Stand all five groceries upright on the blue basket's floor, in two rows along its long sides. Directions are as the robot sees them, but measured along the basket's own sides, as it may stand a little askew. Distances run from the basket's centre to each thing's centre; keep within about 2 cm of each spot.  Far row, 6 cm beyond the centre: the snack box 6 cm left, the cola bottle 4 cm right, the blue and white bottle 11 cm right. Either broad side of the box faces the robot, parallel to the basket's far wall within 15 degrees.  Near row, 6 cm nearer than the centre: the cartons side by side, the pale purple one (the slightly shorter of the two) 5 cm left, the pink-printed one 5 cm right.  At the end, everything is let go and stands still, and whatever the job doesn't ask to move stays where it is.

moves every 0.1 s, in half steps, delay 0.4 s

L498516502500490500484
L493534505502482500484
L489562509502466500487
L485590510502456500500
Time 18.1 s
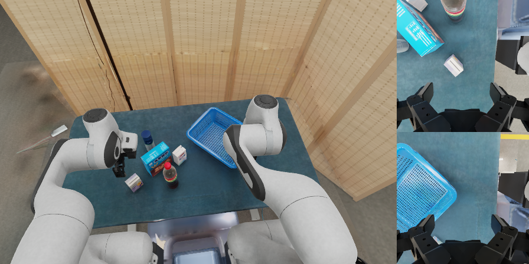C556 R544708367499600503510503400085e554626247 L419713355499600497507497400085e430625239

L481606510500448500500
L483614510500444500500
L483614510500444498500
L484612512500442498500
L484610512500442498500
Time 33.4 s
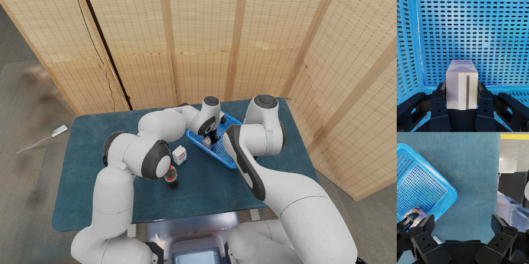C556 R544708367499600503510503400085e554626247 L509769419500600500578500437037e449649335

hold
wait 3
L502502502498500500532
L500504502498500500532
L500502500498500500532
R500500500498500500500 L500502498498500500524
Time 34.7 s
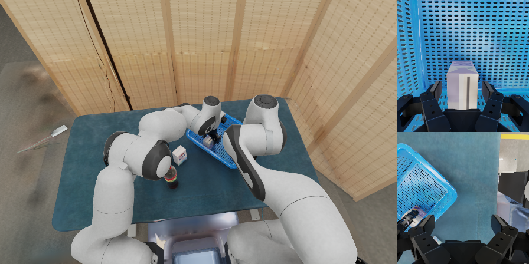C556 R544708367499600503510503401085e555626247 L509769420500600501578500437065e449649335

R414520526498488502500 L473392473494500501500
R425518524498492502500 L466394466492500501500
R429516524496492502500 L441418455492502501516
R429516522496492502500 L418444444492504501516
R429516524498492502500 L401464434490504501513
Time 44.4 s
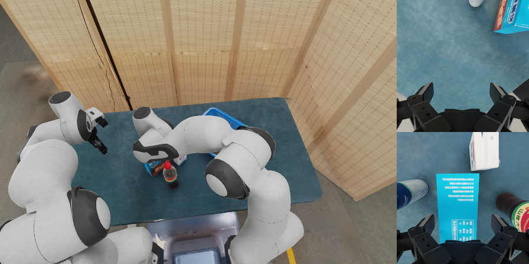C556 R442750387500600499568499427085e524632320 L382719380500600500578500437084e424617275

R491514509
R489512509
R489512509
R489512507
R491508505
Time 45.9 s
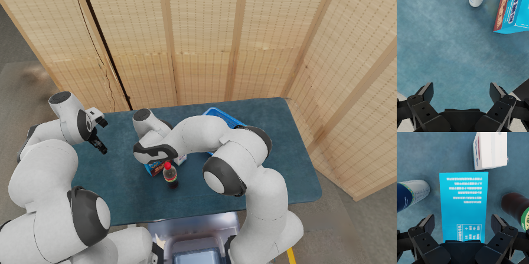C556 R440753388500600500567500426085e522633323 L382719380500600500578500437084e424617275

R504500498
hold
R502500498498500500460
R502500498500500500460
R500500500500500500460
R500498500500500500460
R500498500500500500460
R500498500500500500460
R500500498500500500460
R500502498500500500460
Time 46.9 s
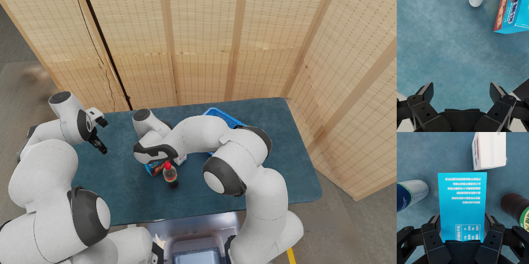C556 R441753388500600500567500426056e522633323 L382719380500600500578500437084e424617275

R500502498500500500460
R500502498500500500460
R500502498
hold
hold
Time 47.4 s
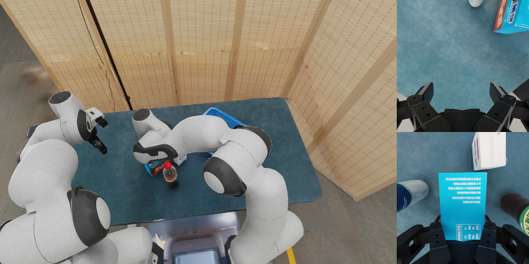C556 R441753388500600500567500426044e522633322 L382719380500600500578500437084e424617275

hold
R500488498
R500474498
R500444498
R500414498
R498370500
R496338498
R496322496
R499318494
R513328495497500506490
R525338497495504506490
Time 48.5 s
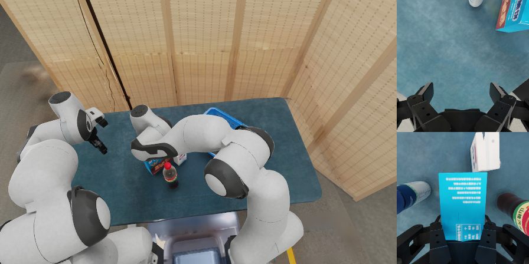C556 R441742388502600501567499425044e524631319 L382719380500600500578500437084e424617275

R552390504495514506490
R571436510495522506490
R587474514496528504490
R595498515498534504490
R597506511498538504490
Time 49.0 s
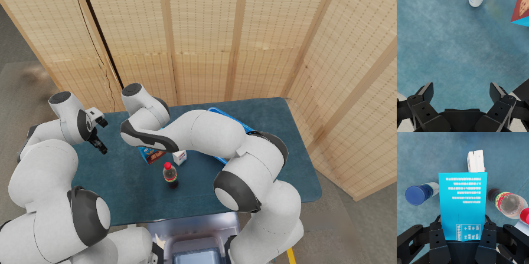C556 R443716389502600502564500423045e529625311 L382719380500600500578500437084e424617275

R593504511499538506490
R589500514501538508490
R587496518503538508490
R584496520503538508490
R582496525505540509490
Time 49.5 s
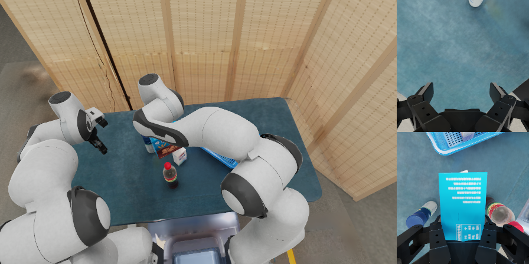C556 R459714394504600499548497413045e534623307 L382719380500600500578500437084e424617275

R579498529505540509490
R575498529505538507490
R575500533503538506490
R572500536503540506490
R570498540505538509490
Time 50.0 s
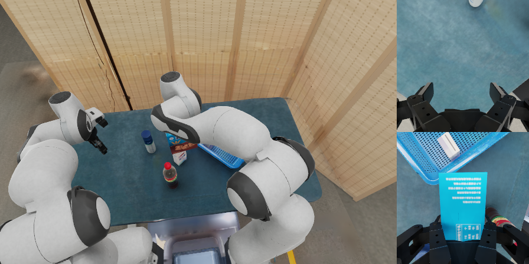C556 R476717400504600498526497404045e538621305 L382719380500600500578500437084e424617275

R567500546505538509490
R567502552505538507490
R560504553503538506490
R557508561503538506490
R557508569503538506490
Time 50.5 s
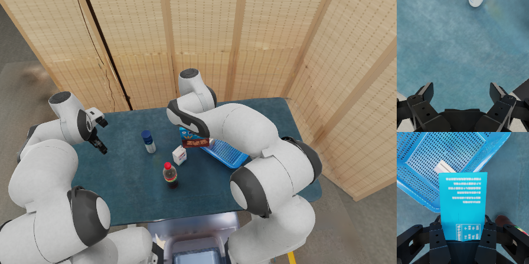C556 R492720407504600498502498400045e541621306 L382719380500600500578500437084e424617275

R552504574503538506490
R551504580503538506490
R550502586505538507490
R548504588505538507490
R546510592506538505490
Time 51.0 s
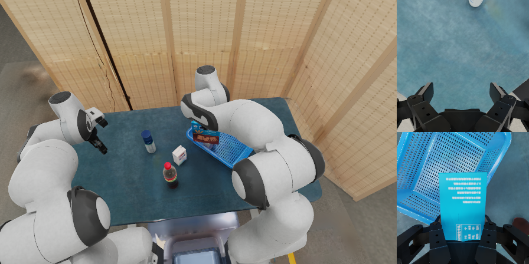C556 R506723416503600498478499402045e543622310 L382719380500600500578500437084e424617275

R544516592504536504490
R542520591504534504490
R526510573504524504490
R517518562504520504490
R508520553506516505490
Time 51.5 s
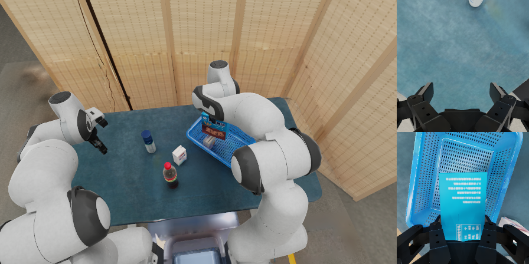C556 R519727429502600498454499411045e543626319 L382719380500600500578500437084e424617275

R504522549505514507490
R505520545505512507490
R507514541505510507490
R506508537505508507490
R502502532505508507490
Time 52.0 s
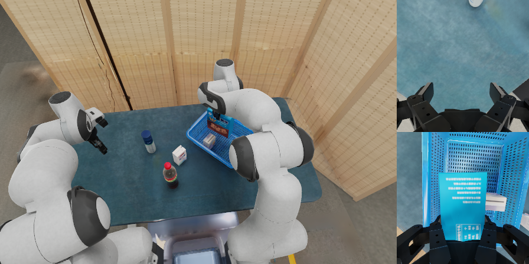C556 R524734437503600498443500418045e543631327 L382719380500600500578500437084e424617275

R499498528505506507490
R495498526505506507490
R495500526505504507490
R495502524505504507490
R495496524505504507490
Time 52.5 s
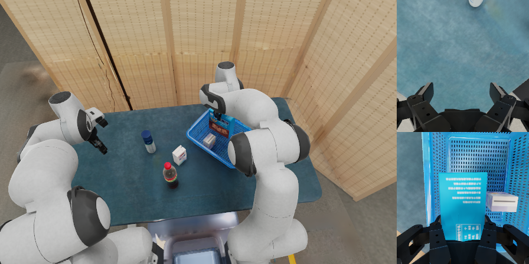C556 R526739440503600498440500420045e543633331 L382719380500600500578500437084e424617275

R496492522505504507490
R496486522505502507490
R496482522505502507490
R496482520505502507490
R496482520505502507490
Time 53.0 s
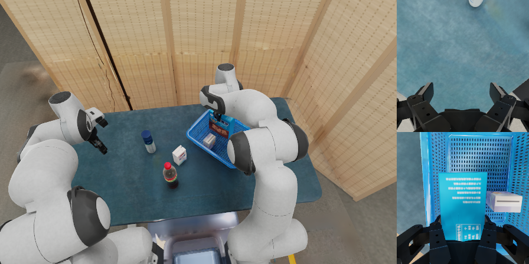C556 R526742441503600498439500421045e543634332 L382719380500600500578500437084e424617275

R496486516504502504490
R497490510
R497496506
hold
hold
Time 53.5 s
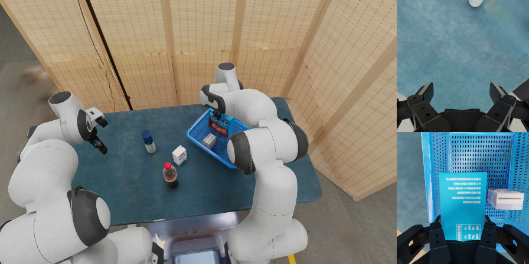C556 R526741442502600499438500422045e543635333 L382719380500600500578500437084e424617275

hold
hold
hold
hold
hold
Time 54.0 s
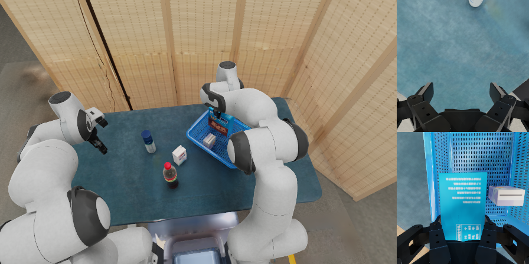C556 R526740444501600500437500422045e543635333 L382719380500600500578500437084e424617275

R506516497500502502490
R515530496
R517534496500504500490
R515538496
R509536495
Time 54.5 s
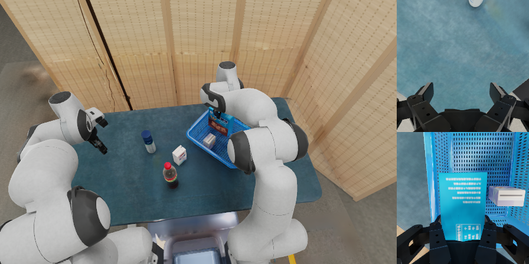C556 R526741444500600500437500422045e543635333 L382719380500600500578500437084e424617275

R503532492
R503528492
R503524490
R503522490
R503518490
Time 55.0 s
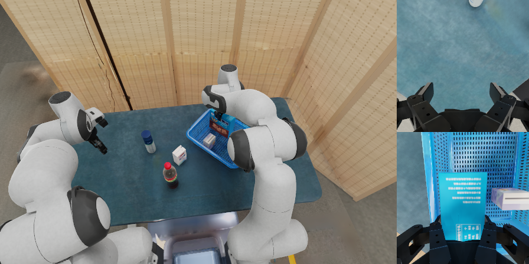C556 R527746444500600499436499423045e544637335 L382719380500600500578500437084e424617275

R503516490
R503514490
R503512490
R503508490
R503506490
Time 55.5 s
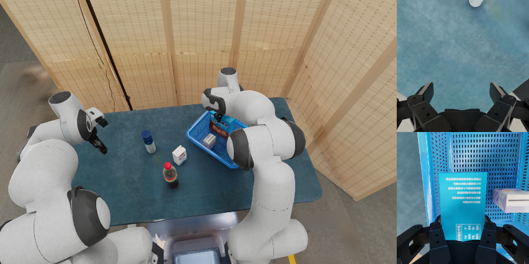C556 R527750444500600499436499423045e544638337 L382719380500600500578500437084e424617275

R503504490
R503504490
R503502490
R503500490
R503500492
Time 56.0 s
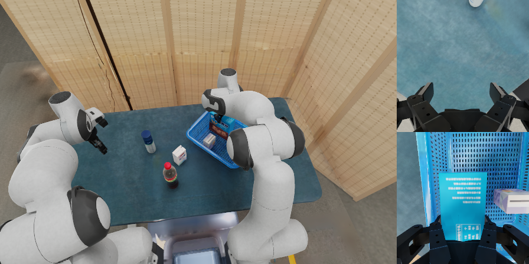C556 R527751444500600499436499423045e544638337 L382719380500600500578500437084e424617275

R503500492
R503500492
R503500494
R502500496
hold
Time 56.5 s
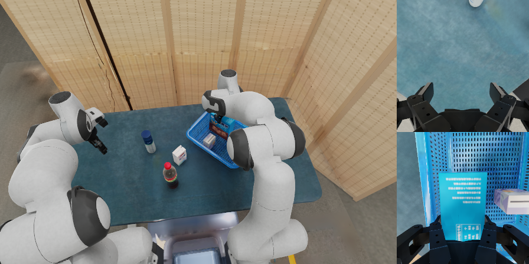C556 R527751444500600500436500423045e544638337 L382719380500600500578500437084e424617275

hold
hold
hold
R500502500498500500536
R500502500498500500536
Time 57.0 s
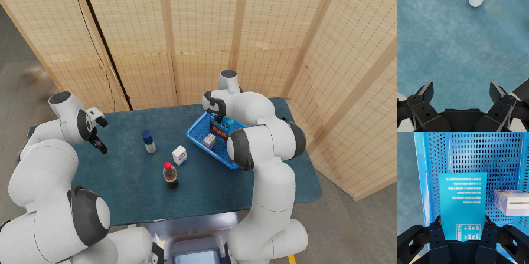C556 R528751443500600500436500423045e544637336 L382719380500600500578500437084e424617275

R500502500498500500536
R498500500500500500528
R498488500500500500519
R498476500500500500509
R498450500
R500426500
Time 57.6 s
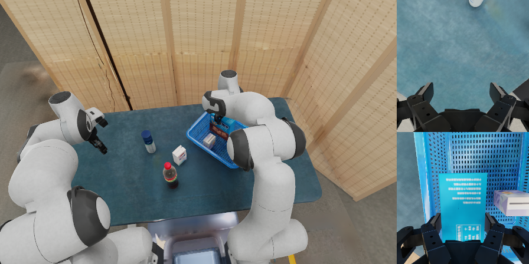C556 R528752443500600500436500423071e544637336 L382719380500600500578500437084e424617275

R488396499
R476376497
R449402490
R425438483
R412476480
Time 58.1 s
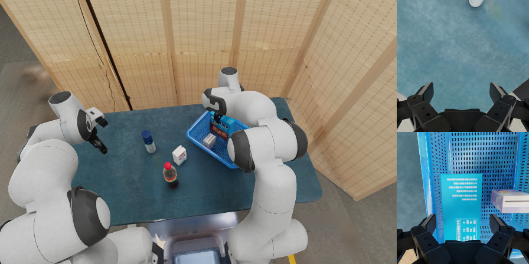C556 R528745442500600500436500423081e544635334 L382719380500600500578500437084e424617275

R404500477
R406508477
R410508478
R412506478
R412506478
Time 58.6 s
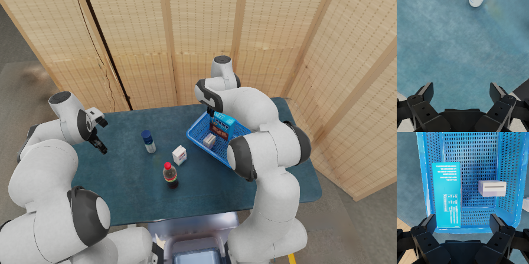C556 R517730439500600501436500423081e542631327 L382719380500600500578500437084e424617275

R414506478
R412504480
R412504480
R411504484
R411504486
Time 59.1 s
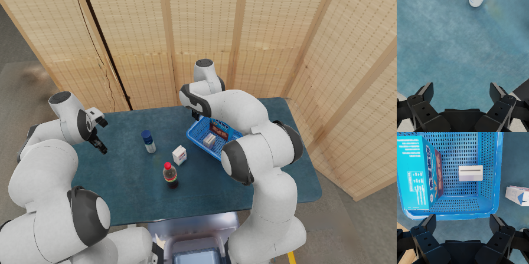C556 R498730434499600500436499423081e537631326 L382719380500600500578500437084e424617275

R409504489
R406504491
R406506493
R404506495
R404506495
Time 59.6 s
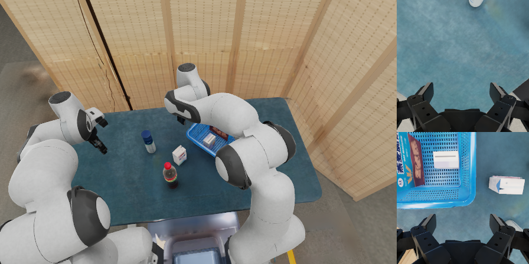C556 R481730427499600500436499423081e533631325 L382719380500600500578500437084e424617275

R402506497
R402506497
R402506497
R402506497
R400506497
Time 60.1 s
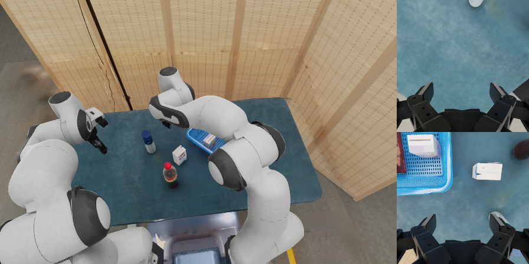C556 R464729422499600500436500423081e528633325 L382719380500600500578500437084e424617275

R400506497
R401508499
R407510499500502498500
R419512505
R433512508
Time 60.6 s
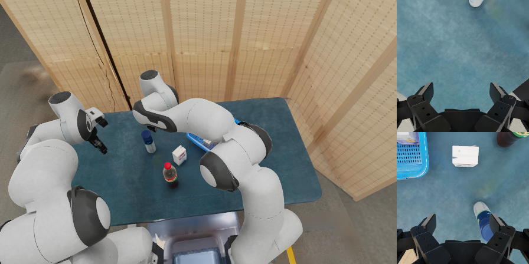C556 R445729416500600500436500423081e520637327 L382719380500600500578500437084e424617275

R446510512
R462516516
R472522517
R478524518
R480526516
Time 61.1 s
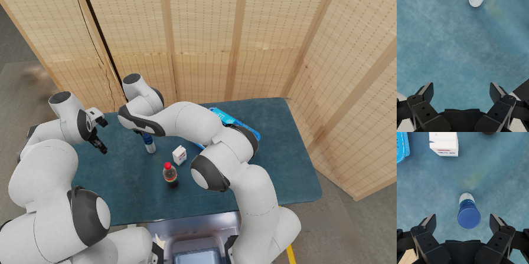C556 R432730412500600500435500424081e514641328 L382719380500600500578500437084e424617275

R480524516
R480524516
R478524516
R480518516
R482512518
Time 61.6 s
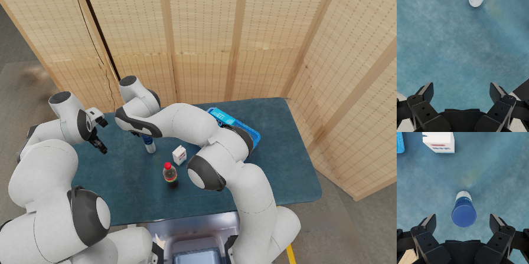C556 R429733412501600499435500424081e512644329 L382719380500600500578500437084e424617275

R482508520
R484506520
R484506520
R486508517
R488508513
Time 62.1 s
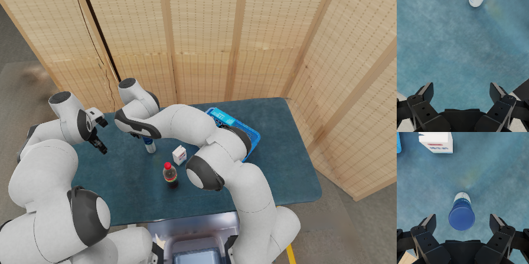C556 R428735411502600498435500424081e511645330 L382719380500600500578500437084e424617275

R495504509
R499500506
R502498502
R502496500
R502498496
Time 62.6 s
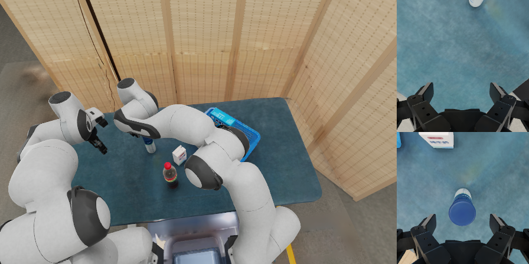C556 R426736413501600500435501424081e510647331 L382719380500600500578500437084e424617275

R502498496
R502498496
R502500496
R504500496
R504500496
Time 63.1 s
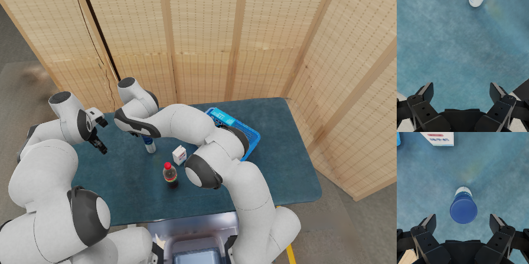C556 R426736414500600500435500424081e510648332 L382719380500600500578500437084e424617275

R504500496
R504500496
R504500496
R504500496
R504500496
R504498496
R502498498
R502498498
R502496498
R500520498
R500540500
R498544502
R498548504
R495548507
R495544511
R493542511
R492536513
R492534513
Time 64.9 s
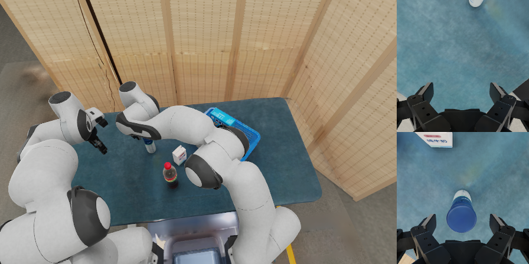C556 R427741412501600499436500424081e510648332 L382719380500600500578500437084e424617275

R492532513
R493526511
R493524511
R491524511
R491520511
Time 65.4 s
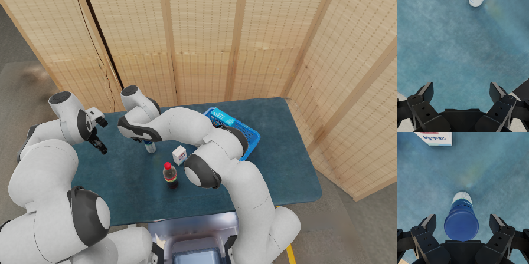C556 R427747412501600499436500424081e509649333 L382719380500600500578500437084e424617275

R492518513
R492514513
R492514513
R491512511
R491512511
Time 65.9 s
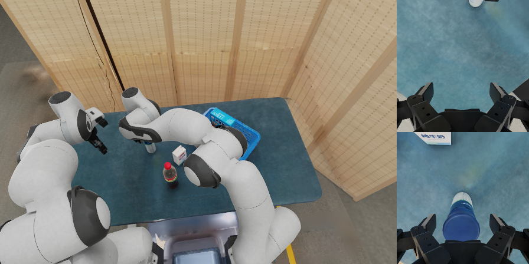C556 R427749412501600499436500423081e509650333 L382719380500600500578500437084e424617275

R493512511
R493508509
R493504507
R491498505
R494496503
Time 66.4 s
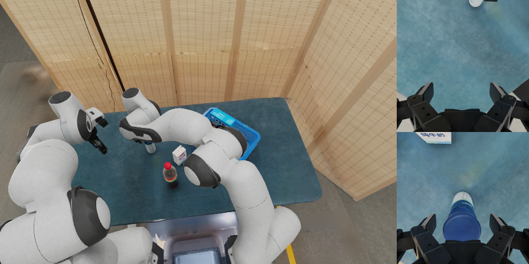C556 R427750413501600500436500424081e509650334 L382719380500600500578500437084e424617275

R496496502
hold
hold
hold
R502500496
